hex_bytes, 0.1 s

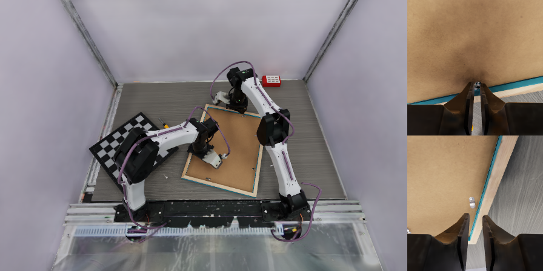R 175 799 601, -4 100 9, 9 -9 99, 17. L -55 829 377, 6 100 -2, -59 2 -81, 7. Camera 856, -2 87 50, 100 2 0

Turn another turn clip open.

800800800800800800D1C8057F67FD8187FE6DFFFF
